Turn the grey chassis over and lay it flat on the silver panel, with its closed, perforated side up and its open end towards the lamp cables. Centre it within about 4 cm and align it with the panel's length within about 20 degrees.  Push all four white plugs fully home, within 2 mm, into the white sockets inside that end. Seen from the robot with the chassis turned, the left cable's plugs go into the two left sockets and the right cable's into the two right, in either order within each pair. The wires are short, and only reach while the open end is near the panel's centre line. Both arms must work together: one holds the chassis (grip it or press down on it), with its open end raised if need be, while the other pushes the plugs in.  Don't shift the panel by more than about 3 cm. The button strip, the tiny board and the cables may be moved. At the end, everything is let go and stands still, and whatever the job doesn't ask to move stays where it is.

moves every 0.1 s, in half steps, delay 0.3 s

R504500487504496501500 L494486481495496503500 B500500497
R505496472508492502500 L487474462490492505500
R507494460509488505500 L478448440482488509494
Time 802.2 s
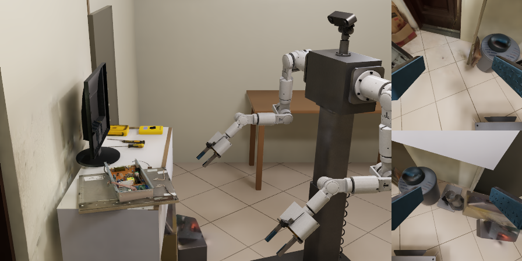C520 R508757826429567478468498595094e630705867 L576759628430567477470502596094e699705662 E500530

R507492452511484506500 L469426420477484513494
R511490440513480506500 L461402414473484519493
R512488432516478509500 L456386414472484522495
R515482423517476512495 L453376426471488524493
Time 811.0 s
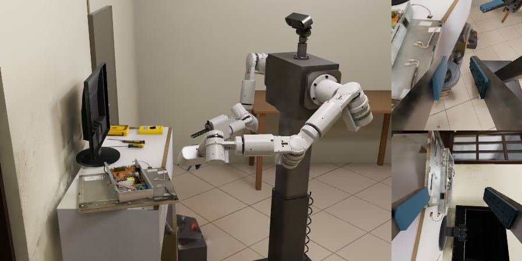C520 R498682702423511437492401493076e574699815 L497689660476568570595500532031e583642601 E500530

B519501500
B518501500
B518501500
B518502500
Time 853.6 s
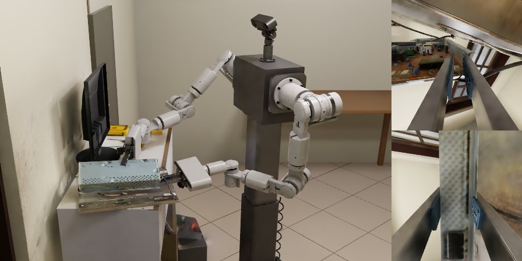C520 R429690664485524404492596526030e491670788 L465699651410503456543530415012e593705648 E500530

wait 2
L508504501
L518506504
L521508513526498511500
L521508520550496521500
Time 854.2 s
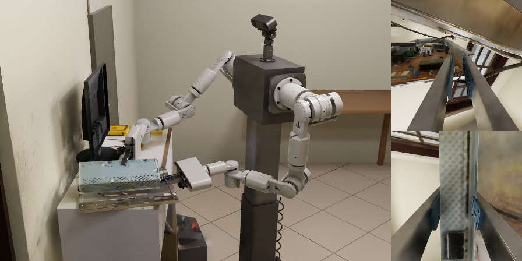C520 R429690664485524404492596526030e491670788 L466700651410503456543530415012e593705648 E500530

R500498500 L511504518563496527500
R502496501498502499490 L503502516573496533500
R503494503 L497498514575500535500
R504494506 L494498513574502537500
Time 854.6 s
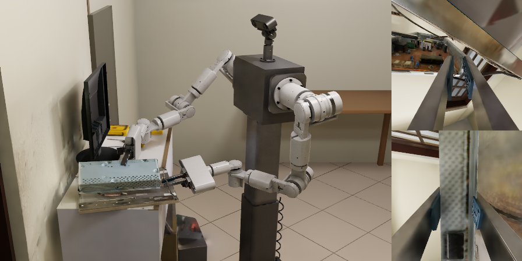C520 R429690664485524404492596526030e491670788 L470702653411504455541549423012e596705650 E500530

R504496506 L492498510573504535500
R503498503501502498490 L493496508573506535500
L496496507575506534500
L496498507576504532500
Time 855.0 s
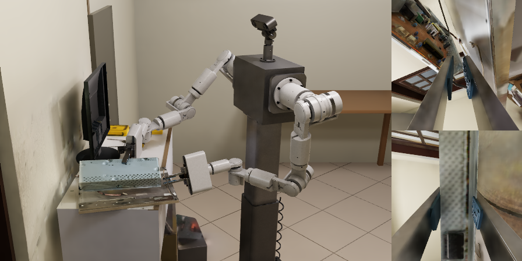C520 R430689664484523404493597525030e492672790 L469701657409505458517595474012e597705652 E500530

L496496507577502528500
L496498505578502524500
L497498503580498520500
L499500504580496518500
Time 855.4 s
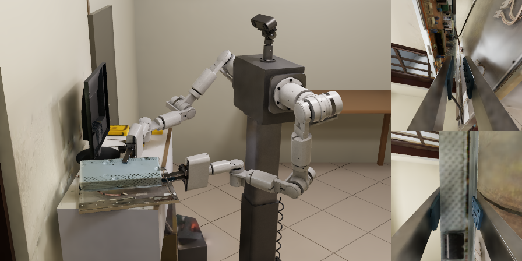C520 R431689665484524404494597525030e492672790 L468700659407504464492594533012e598705649 E500530

L499500502580494518500
L501500503580490518500
L501502503578486518505e495498515
L502506501573486516505e491498508
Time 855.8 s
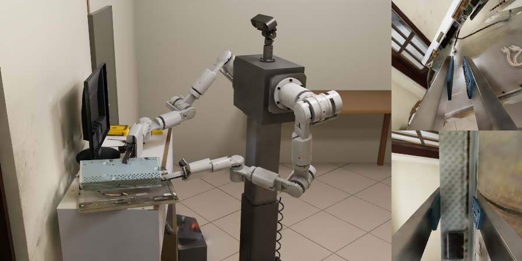C520 R431689665484524404494597525030e492672790 L467700659406511467478554581012e600705652 E500530

L496512499537492508500
Re494496506 L494518498506498502500
Re494496506 L496510499
Le494502487
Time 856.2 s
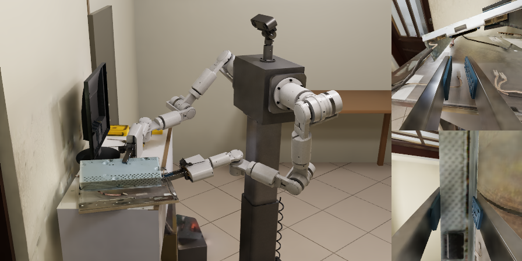C520 R431689665484524404494597525030e492672791 L468701659408517466466502594017e600705655 E500530

Le495502490
hold
hold
hold
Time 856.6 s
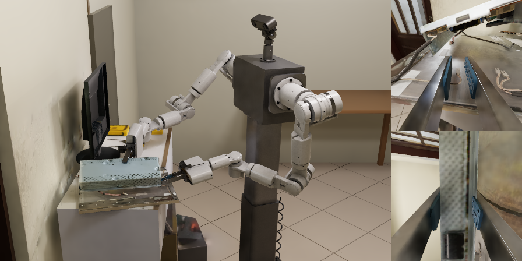C520 R430689665484524404494597525030e491672791 L467703659408517466465500594017e599705654 E500530

hold
hold
L498504499
L496504499500502500495
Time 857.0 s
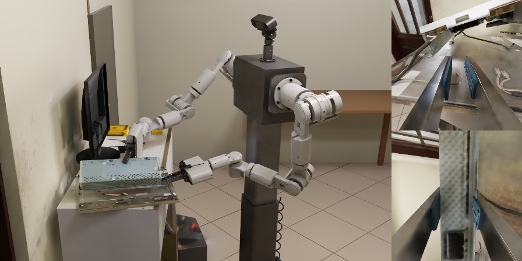C520 R431689665484524404494597525030e491672791 L467703659408517466465500594017e599705654 E500530

L496504499500502500495e492502480
L498506499e490502480
hold
L498502499
L498504499
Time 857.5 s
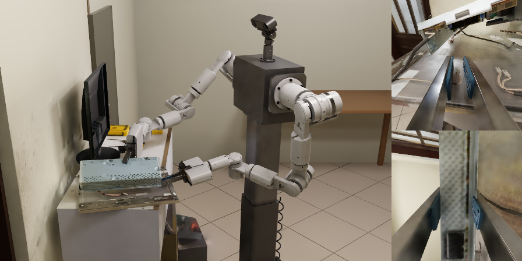C520 R431689665484524404494597525030e491672791 L466704659407517466466500594013e598705652 E500530

hold
hold
hold
hold
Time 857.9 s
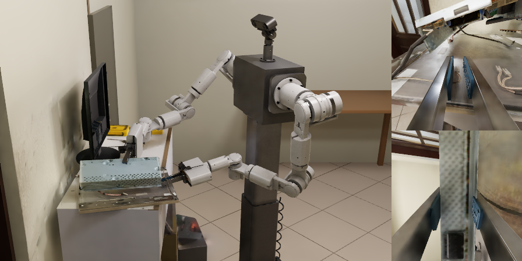C520 R431689665484524404494597525030e491672791 L466704659407518467466500594013e597705651 E500530

L499502497
L498504499
L498506499
L498506499
L500506500
L500504500
L500504500
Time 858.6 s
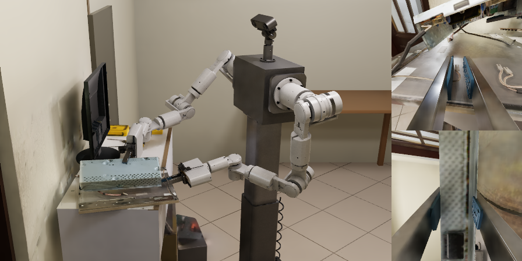C520 R431689665484524404494597525030e491672791 L466705659407518467466500594013e597705650 E500530

L501504498
hold
hold
hold
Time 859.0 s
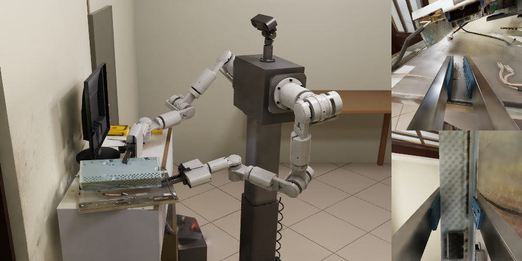C520 R431689665484524404494597525030e491672791 L466706659407517467466500594013e597705650 E500530

hold
L500500500500502500495
L500500500500502500495
L500502500500500500495
L500500500500500500495
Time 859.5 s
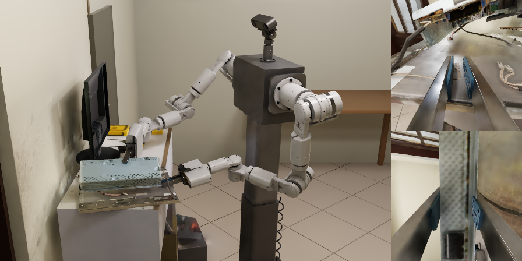C520 R431689665484524404494597525030e491672791 L466706659407517467466500594011e597705650 E500530

L500500500500500500495
L500500500500500500495
L500500500500500500495
L500498500500500500507
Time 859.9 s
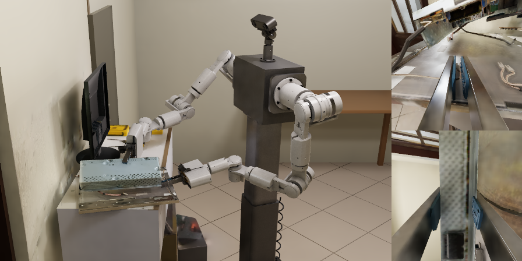C520 R431689665484524404494597525030e491672791 L466706659407517467467500594006e597705650 E500530

L500494500
L502490501
L502486501
L504490501
L504494501
hold
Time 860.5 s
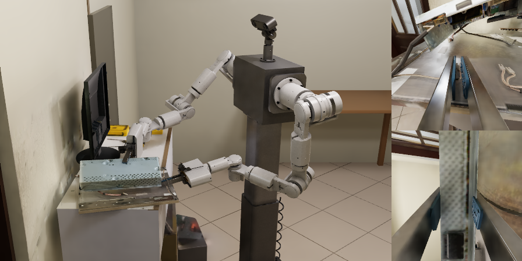C520 R431689665484524404494597525030e491672791 L466705658407517467467500594006e597705650 E500530

hold
hold
hold
L506496500485500499500
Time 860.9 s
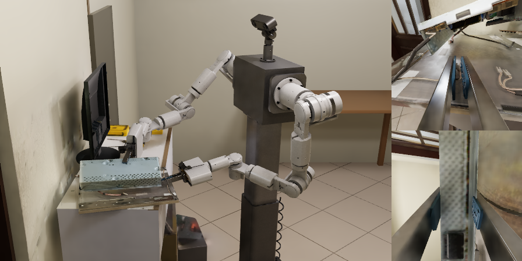C520 R431689665484524404494597525030e491672791 L466704659407517467467500594006e597705650 E500530

L515492501470500501500
L522488503449502500500
L528486503430500496500
L525488502425498492500
L518490502428498489500
L516494503429496487500e516502508
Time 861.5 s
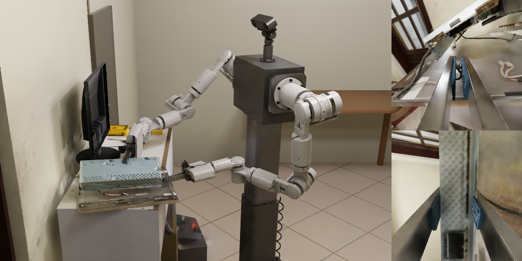C520 R431689665484524404494597525030e491672791 L470702659407508464467529590006e598706648 E500530

L514494503429496487500e519500513
L512498502430494483500
L510498501429492480500
L508496501429490479500
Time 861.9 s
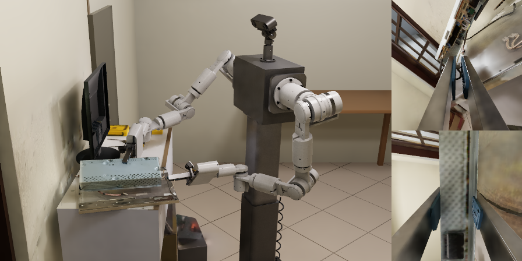C520 R431689665484524404494597525030e491672791 L474699660408494461471576558006e600706647 E500530

L506496500432490477500
L506498500434490476500
L505498497434488476500
R504502501 L505498497432488475500
